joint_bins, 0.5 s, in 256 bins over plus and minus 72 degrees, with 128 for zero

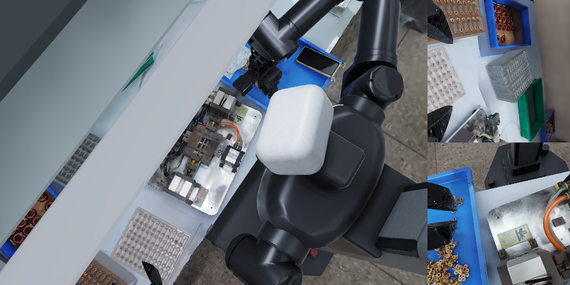R joints 80 -114 -61 -137 -58 72 27, 225 -273 133, -22 2 -98, 95 -21 -22, 15. L joints 32 9 61 -139 1 46 -77, 271 454 249, 76 -30 -58, -36 -93 1, 92. Camera 137 210 1288, 13 -19 -97, -83 -55 0

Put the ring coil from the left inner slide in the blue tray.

134 99 108 145 79 125 89 38 128 128 128 128 128 128 128 255
